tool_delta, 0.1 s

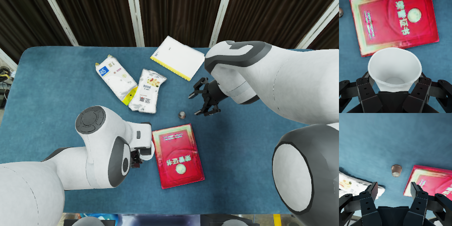R 106 779 334, -56 83 -9, 31 11 -94, 58. L -94 767 157, 21 98 0, 2 0 -100, 66. Camera 873, 1 93 36, 100 -1 0

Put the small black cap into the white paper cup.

R503502508498502504501 L494501503500495500501
